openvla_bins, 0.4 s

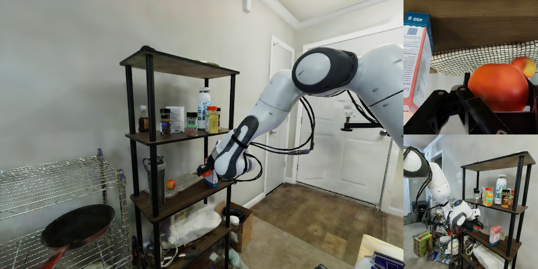R 8 209 883, -44 62 64, -77 10 -63, 57. Camera 149, 1 -98 -17

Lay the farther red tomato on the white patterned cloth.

108 145 154 135 127 135 165
